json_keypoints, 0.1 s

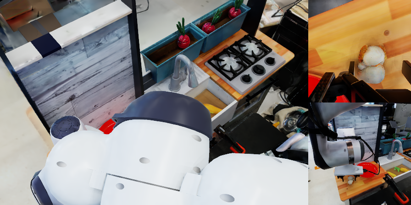R 542 252 130, 4 1 -100, 29 96 2, 76. Camera 154 282 1038, 45 -34 -83, -61 -80 0
{"arm": {"points": [537.8, 251.5, 250.2, 528.3, 206.3, 129.4, 556.6, 298.4, 131.2]}}

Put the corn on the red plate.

{"arm": {"points": [536.5, 251.4, 255.8, 526.6, 206.1, 135.1, 554.7, 298.2, 136.6]}}
